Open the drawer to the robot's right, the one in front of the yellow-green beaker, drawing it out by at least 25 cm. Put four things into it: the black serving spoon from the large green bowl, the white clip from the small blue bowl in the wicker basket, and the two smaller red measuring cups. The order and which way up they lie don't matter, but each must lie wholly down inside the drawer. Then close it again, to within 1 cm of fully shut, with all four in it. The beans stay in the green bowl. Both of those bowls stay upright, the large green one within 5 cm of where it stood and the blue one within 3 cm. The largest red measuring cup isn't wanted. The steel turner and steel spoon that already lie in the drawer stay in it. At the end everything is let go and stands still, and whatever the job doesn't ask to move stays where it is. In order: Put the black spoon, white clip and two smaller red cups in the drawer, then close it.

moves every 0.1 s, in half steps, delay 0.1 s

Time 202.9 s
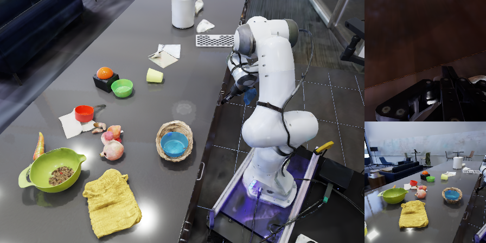C547 R563765532452586513446483417000e577614455

R540486489
R569460480500500500540
R578444471498498499540
R562440475498498499540
R545452480498500499540
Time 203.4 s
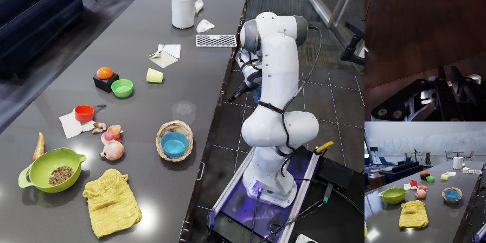C547 R577754529451586514447483417019e581609452

R522482487499500497540
R510498491499500497540
R503506492499500497540
R505506493499500497538
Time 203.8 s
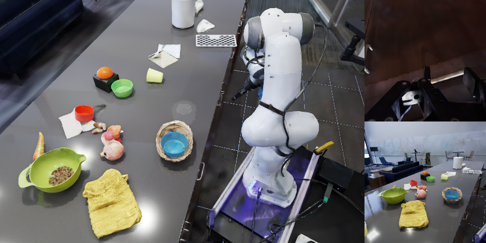C547 R579752528451586514447483417054e582606449

R506504496498500499530
R504502495498500499521
R503502497500500500513
hold
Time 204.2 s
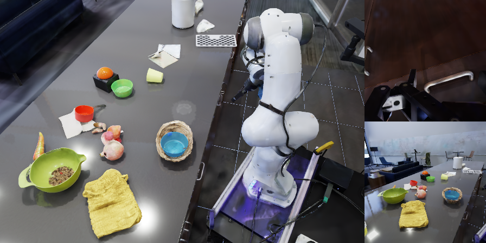C547 R579752527452587513446483417084e582606449

hold
hold
hold
hold
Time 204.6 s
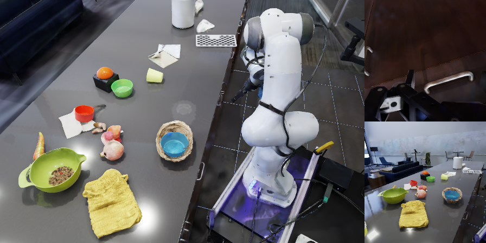C547 R579752527452586513446483417083e582606449

hold
hold
hold
hold
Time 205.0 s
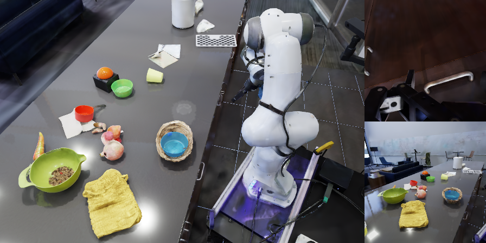C547 R579752527451586514446483417083e582606449

hold
hold
hold
hold
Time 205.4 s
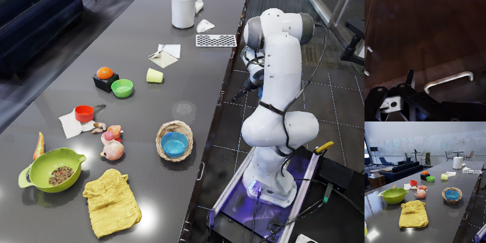C547 R579752527452586514446483417083e582606449

hold
hold
hold
hold
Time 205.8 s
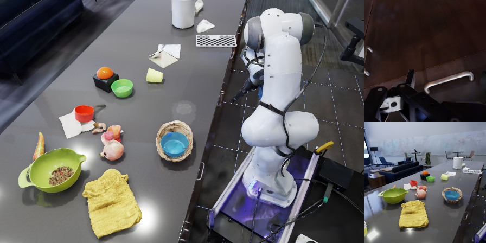C547 R579752527452586514446483417083e582606449

done
